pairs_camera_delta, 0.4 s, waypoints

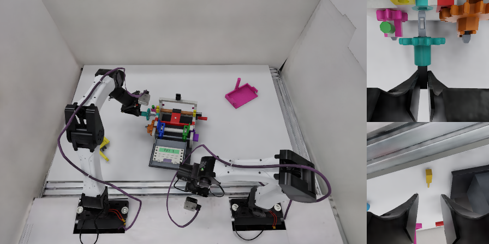R 65 215 910, -7 36 93, -96 -28 4, 32. L -208 -43 1027, 60 47 64, -14 85 -50, 12. Camera 946, 0 -53 -85

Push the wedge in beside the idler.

R: position x=+0 y=+2 z=+3 rotation rx=-0.1 ry=+0.6 rz=-0.6 grip=+1 | L: grip=-12
